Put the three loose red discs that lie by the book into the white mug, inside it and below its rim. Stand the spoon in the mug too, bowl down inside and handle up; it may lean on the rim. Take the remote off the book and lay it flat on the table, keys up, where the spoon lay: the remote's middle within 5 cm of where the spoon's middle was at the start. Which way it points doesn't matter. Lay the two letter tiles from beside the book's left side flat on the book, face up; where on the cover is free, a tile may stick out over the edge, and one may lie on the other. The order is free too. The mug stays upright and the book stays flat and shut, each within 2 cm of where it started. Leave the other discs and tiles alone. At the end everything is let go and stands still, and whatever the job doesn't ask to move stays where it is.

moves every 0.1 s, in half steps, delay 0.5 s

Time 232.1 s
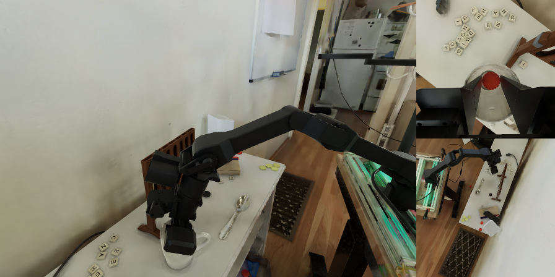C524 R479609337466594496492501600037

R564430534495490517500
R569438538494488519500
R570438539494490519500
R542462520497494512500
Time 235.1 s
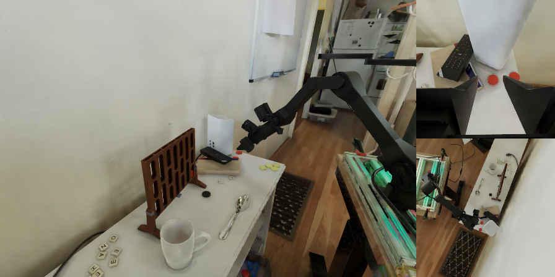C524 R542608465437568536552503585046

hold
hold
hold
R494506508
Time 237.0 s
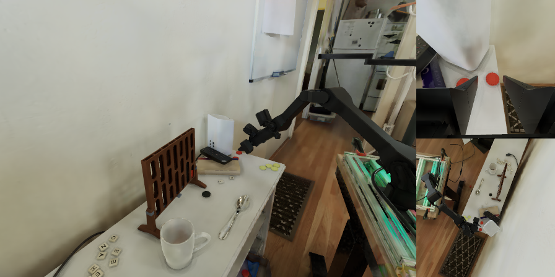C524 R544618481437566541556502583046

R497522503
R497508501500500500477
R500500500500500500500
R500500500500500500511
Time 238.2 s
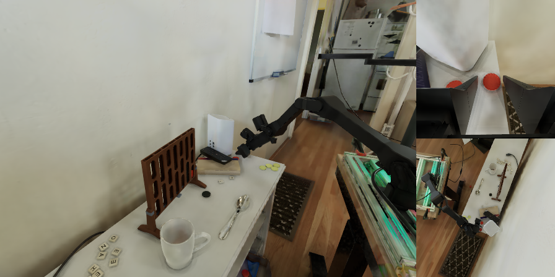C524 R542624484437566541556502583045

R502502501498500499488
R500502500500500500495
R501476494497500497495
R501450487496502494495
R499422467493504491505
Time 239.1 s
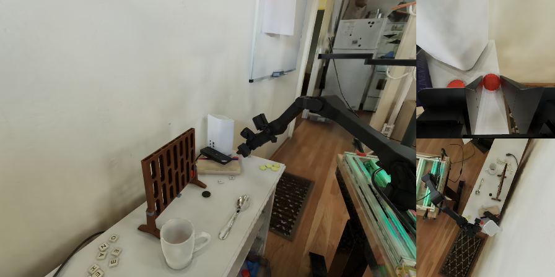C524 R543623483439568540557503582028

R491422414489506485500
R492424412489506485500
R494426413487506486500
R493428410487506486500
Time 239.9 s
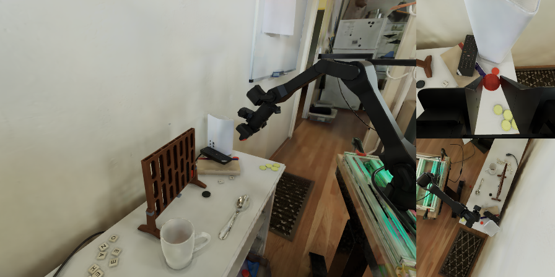C524 R540591453457585531562503578028

R500482485
R502496505
R499496502
R498496499
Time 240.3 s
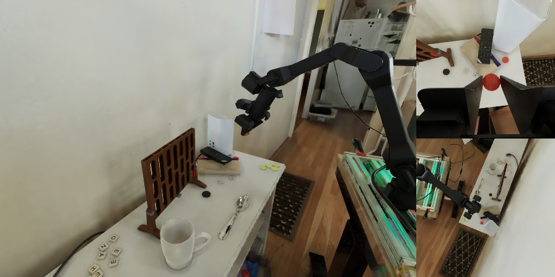C524 R539578435467591524565503576028

R499496502
R500496500
R500496500
hold
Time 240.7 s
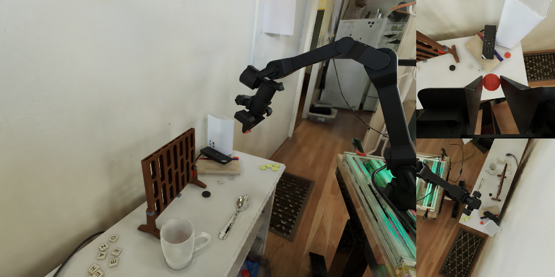C524 R539574431470593523566503575028

hold
hold
R488502493500496500500
R456506470500488500500
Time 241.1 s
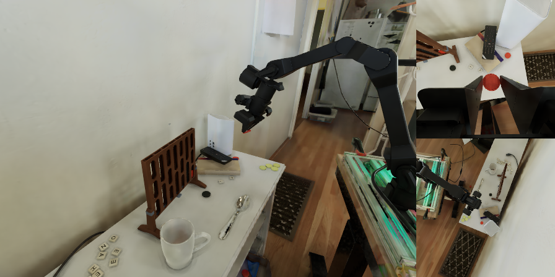C524 R539574431470593523566503575028

R414514437498478499500
R377522402499466497500
R357530365499458497500
R352538332501454498500
R358542303501450498500
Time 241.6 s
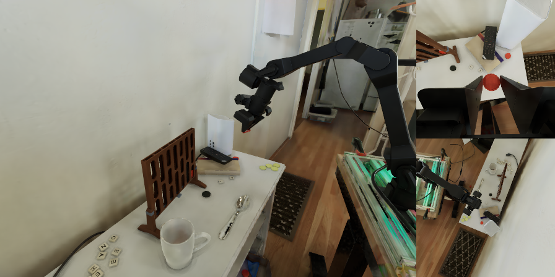C524 R537574430469592523565503576028

R376544282499450497500
R400544275499452497500
R428544282501454498500
R453540308501462498500
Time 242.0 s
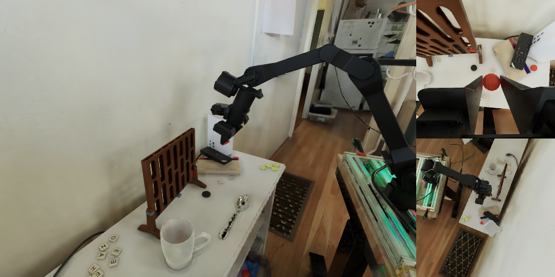C524 R512578407466593514544503590028

R476532353500472500500
R490520411500484500500
R498510464500494500500
R498502495
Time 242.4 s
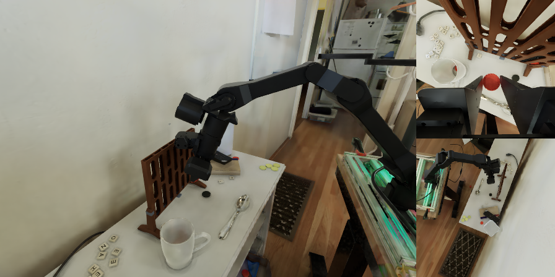C524 R489587364465593502511502599028

hold
hold
hold
hold
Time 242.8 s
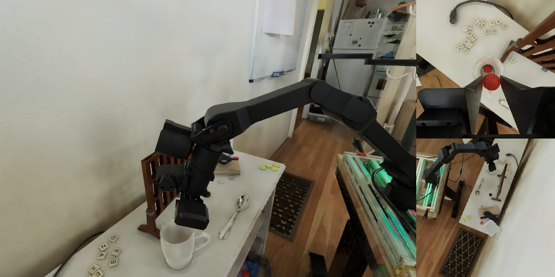C524 R485593337465594496493502600028

hold
R487534499
R462590497
R458610495
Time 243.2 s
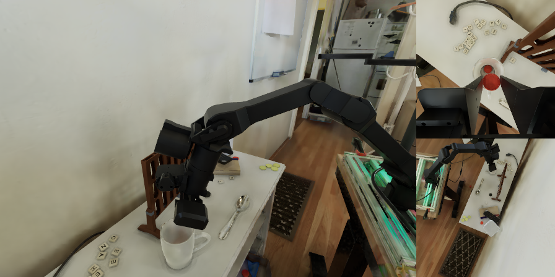C524 R484593338465594496493502600028

R479564498
R494512499
R497494501
hold
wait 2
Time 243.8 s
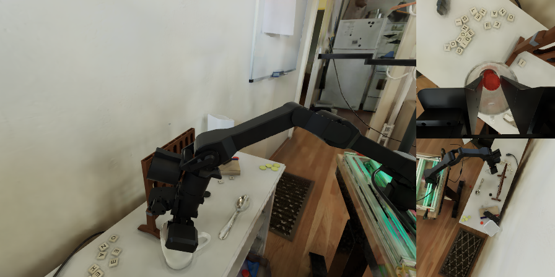C524 R480609337466594496493502600028

hold
R499500502500500500514
R500500500500500500510
R509476499500500500505
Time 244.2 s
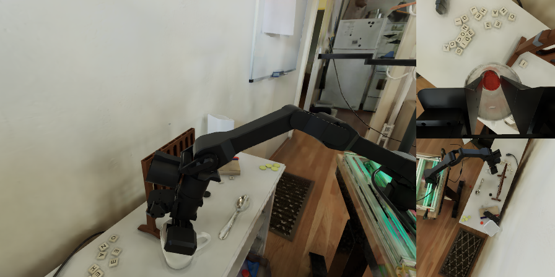C524 R479609337466594496493502600028

R519454502
R531430509498498504505
R539416516498496510500
R545418532498494514500
R547424544497492516500
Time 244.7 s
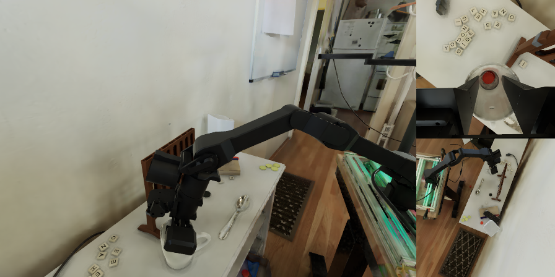C524 R479608337465594496493502600038

R550430552497492516500
R551432554497494518500
R551434559497494518500
R551434559495492517500
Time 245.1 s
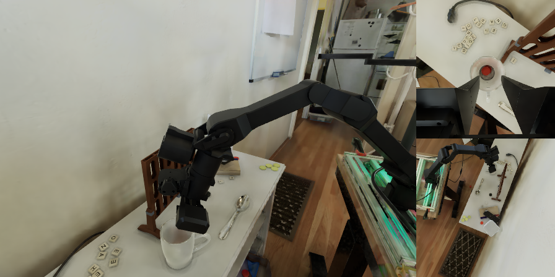C524 R485594340462592495492502600039

R551434559495492517500
R550438561497492516500
R551438559497492516500
R551436559497492518500
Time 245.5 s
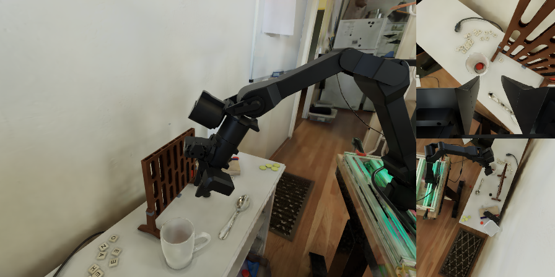C524 R495579350451587491487503599039

R531462535497496512500
R510488513
hold
hold
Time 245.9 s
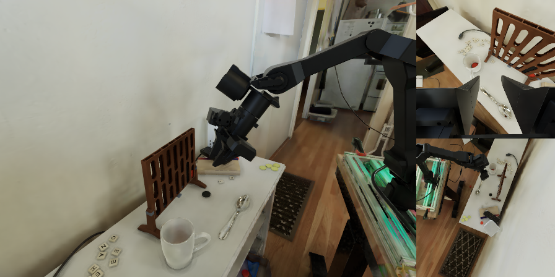C524 R505566362442580486481504598039

hold
R496506516500502500500
R486526559499510502500
R478554619501522503500
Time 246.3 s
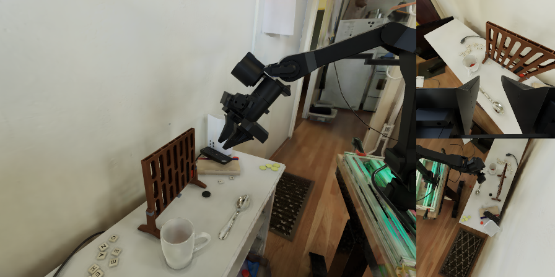C524 R510559368437576483479504598039

R482582675500532504500
R501606716501540507500
R532624742501544507500
R567634746502544505500
R598638733502544505500
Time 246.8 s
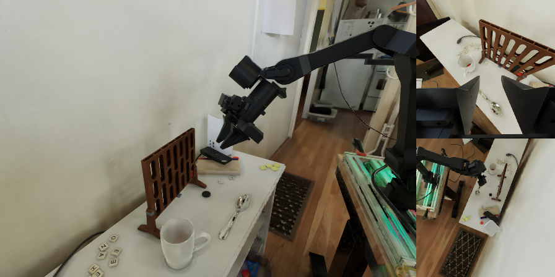C524 R508563376436575486484504599039

R620630703504542506500
R624616664504536506500
R604588614505526504500
R566554565501516503500
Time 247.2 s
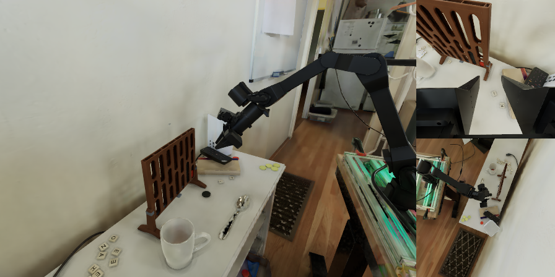C524 R511585420431573505512504599039

R524520525
R502502505
hold
hold
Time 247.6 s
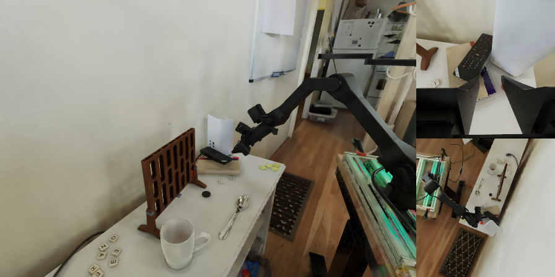C524 R534610458433570526539502592039

hold
hold
R495508507
R491518511
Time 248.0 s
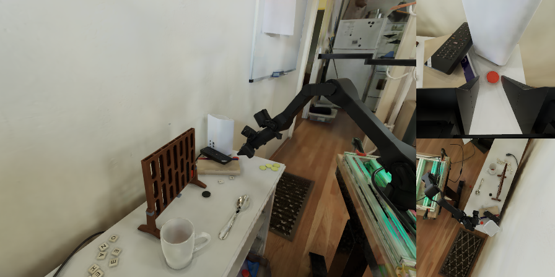C524 R540615464434569529543502590039

R489520515
R490524513
R490524513
R492522508
R496524505
R498528504
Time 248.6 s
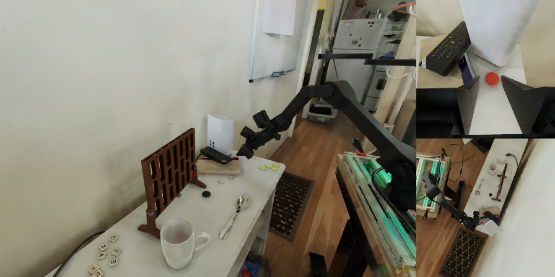C524 R539617466434569530543502590039

R499520502
R500510500500500500483
R500502500500500500483
R501504498500500500493
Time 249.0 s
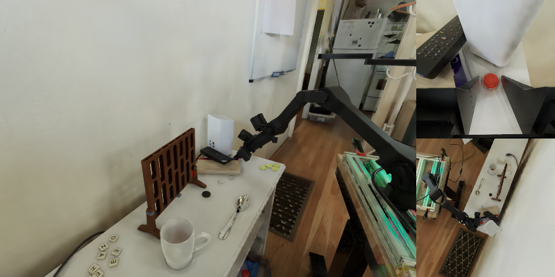C524 R537621468434569529542502591039

R501504498500500500495
R501478494499500497495
R501452487496502494495
R498430464493504491505
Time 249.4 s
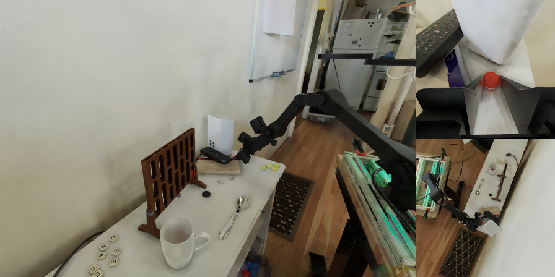C524 R537624468434569530542502591029

R496420442492504488500
R497424425491504485500
R495428420491504485500
R496430418492506488500
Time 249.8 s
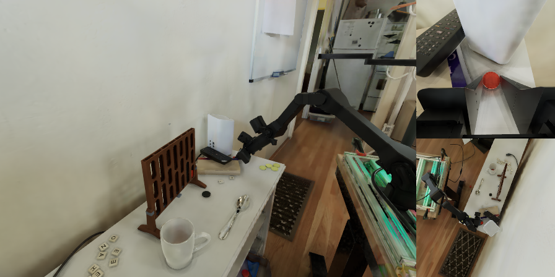C524 R537622467435570529543502590028

R495432415492506488500
R496434413491506485500
R496436413491506485500
R498438412491506485500
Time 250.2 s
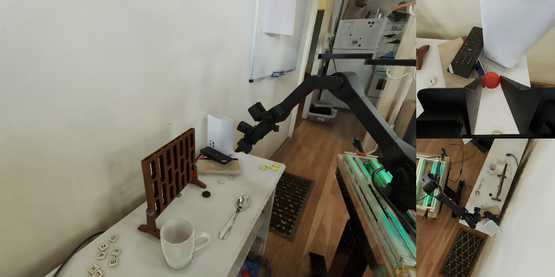C524 R536607456442577527545503589028

R496438412491506485500
R497462446495502491500
R498488484
R503500503
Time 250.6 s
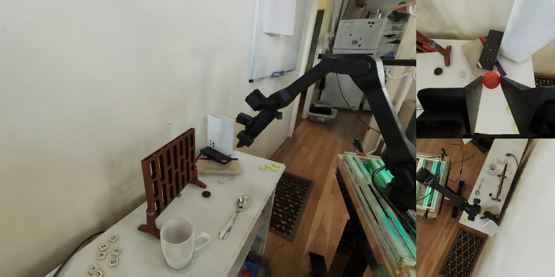C524 R535593439450583524549504587028

R500500500
hold
hold
hold
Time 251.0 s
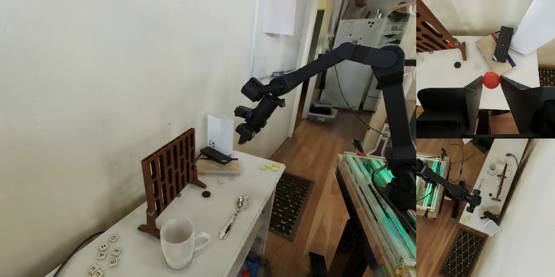C524 R534583425458588521552504586028

hold
R490502493
R459500474498492499500
R420502442499482497500
R387506408498474495500
R367510374499468493500
R361514341498462490500
R369518314499460491500
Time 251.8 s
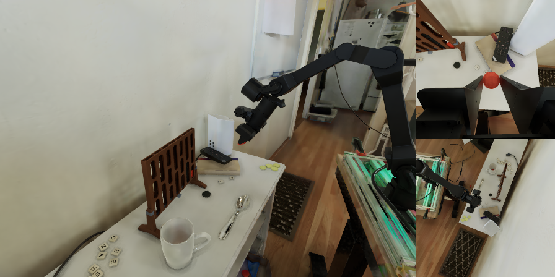C524 R533583424458588521551504586028

R385520295499460491500
R410524288501462492500
R437522295501466492500
R461520320502472494500
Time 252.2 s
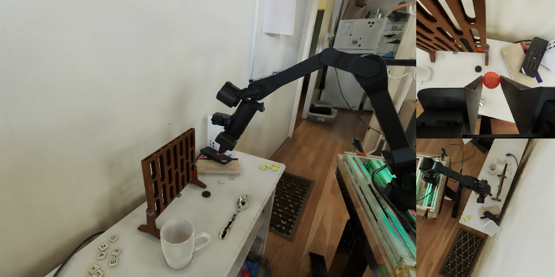C524 R510585403458590511533504594028

R478516362502478494500
R490510417502486496500
R498506469
hold
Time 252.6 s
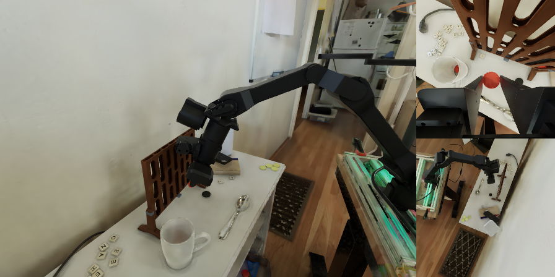C524 R489590362462592500506503600028

hold
hold
hold
hold
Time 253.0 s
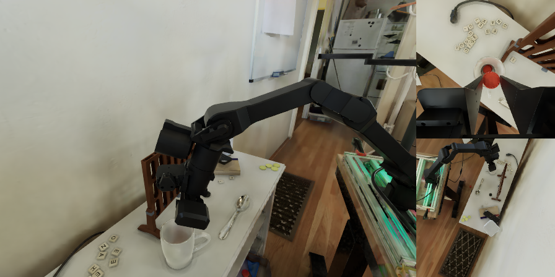C524 R485593337466594495492502600028

R485530500
R461592501
R458612502
R478568500
R494514499
R497494501
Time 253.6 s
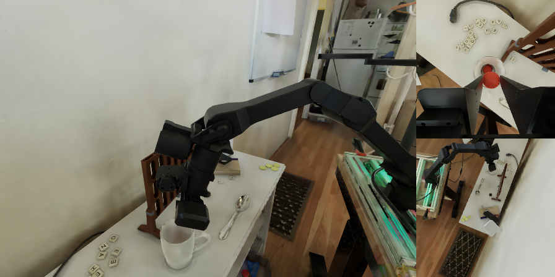C524 R484594338465594496493502600028

hold
hold
hold
hold
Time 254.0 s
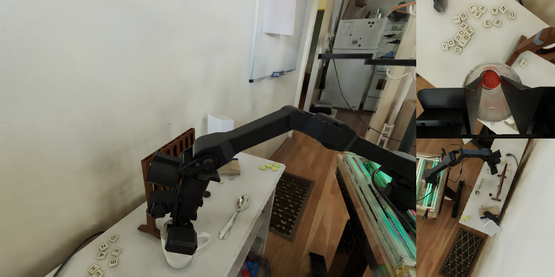C524 R479609338466594496493502600028

hold
R501502498500500500514
R500500500500500500510
R506480501500500500505
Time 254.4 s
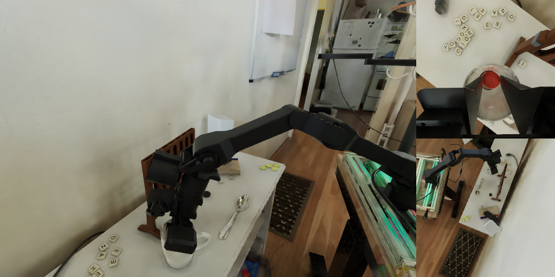C524 R479609338466594496493502600028

R514460502
R527442507501498498500
R536430513503496497500
R545436526505492493500
R552442537508490492500
R532468527505494493500
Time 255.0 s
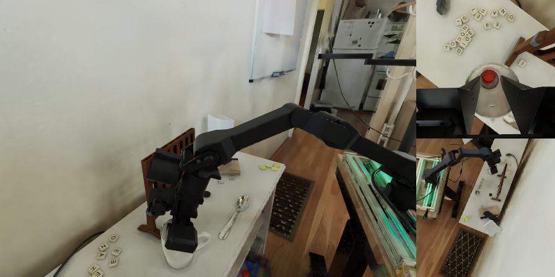C524 R480607337466594496493502600036

R511490509
hold
hold
hold
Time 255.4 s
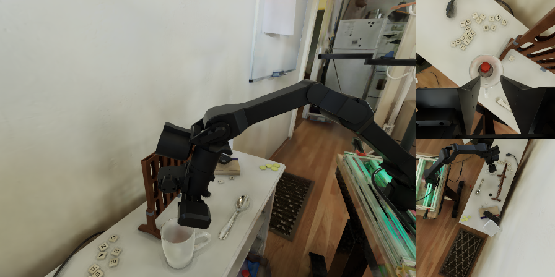C524 R487594341468595497489500599036

R503506503501498498500
R510514513506492496500
R519530521513484490500
R531542530520474484500
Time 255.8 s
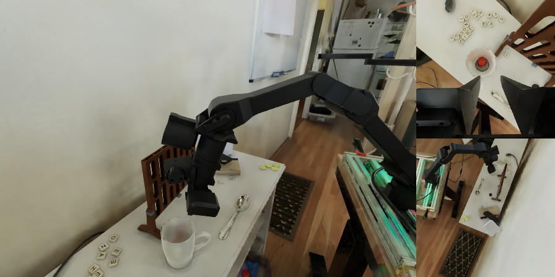C524 R490591343470595498487498599036

R540550539522468479500
R548558545524464473500
R556560548524460469500
R559556549523456466500
R562554548519454465500
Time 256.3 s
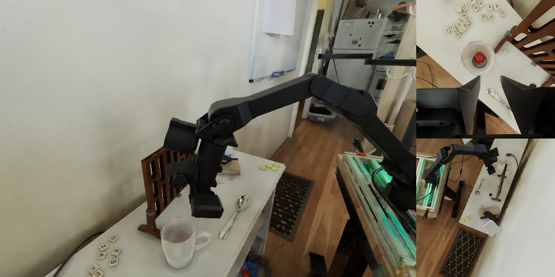C524 R492595346475597501479494598036

R563550546518454464500
R560542543515458465500
R556536537510462467500
R547528529505468472500
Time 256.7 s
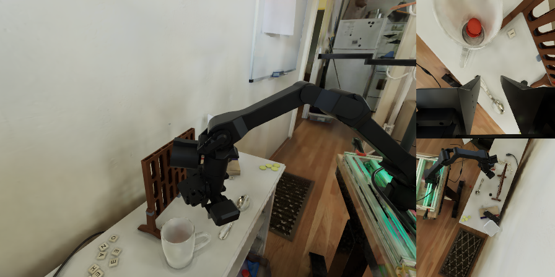C524 R502606355491599512453485587036

R534520521505476478500
R521512511504484486500
R509504504502494494500
hold
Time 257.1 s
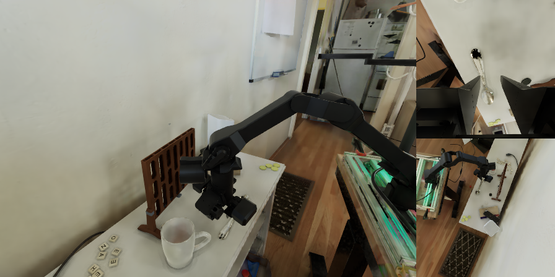C524 R514615364509597523426491567036

hold
hold
hold
R500510500
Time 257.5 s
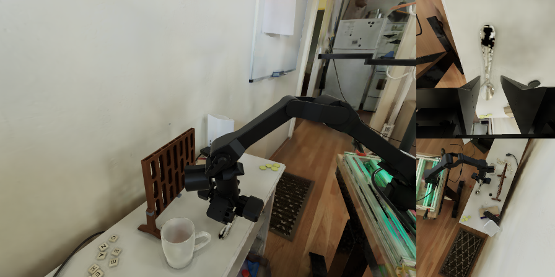C524 R520619368517594528416499555036

R504522502
R506526501
R504524500
R502524501
R500526500
R500516500500502500470
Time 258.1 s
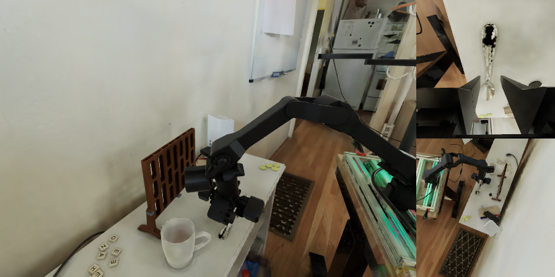C524 R521620368518594528416500555036

R500504500500502500470
R499502502499500502483
R498494506
R500496504
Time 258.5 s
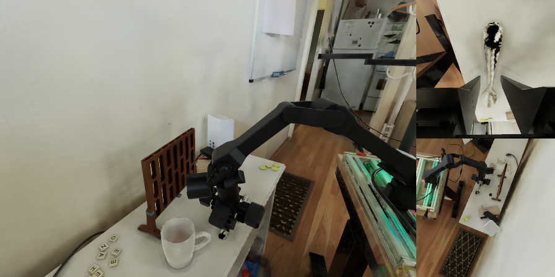C524 R521625368518594528416500555036

hold
hold
hold
hold
